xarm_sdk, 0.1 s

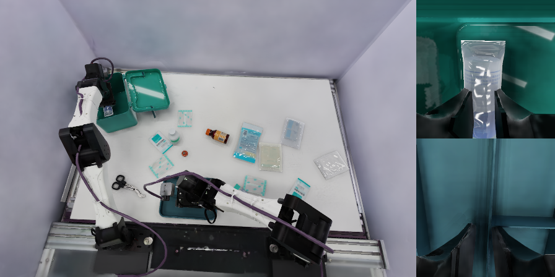R 153 80 23, -2 49 -87, 100 2 -1, 17. L 556 503 24, 39 35 -85, 36 -91 -21, 21. Camera 49 10 866, 39 2 -92, 5 -100 0
right.set_servo_cartesian([153.2, 80.4, 23.4, -179.2, -29.3, 90.6])
right.set_gripper_position(160)
left.set_servo_cartesian([556.1, 503.1, 23.9, -166.5, -28.6, 15.0])
left.set_gripper_position(196)

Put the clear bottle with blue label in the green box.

right.set_gripper_position(166)
left.set_servo_cartesian([561.8, 503.0, 31.7, -166.5, -30.1, 15.0])
left.set_gripper_position(87)
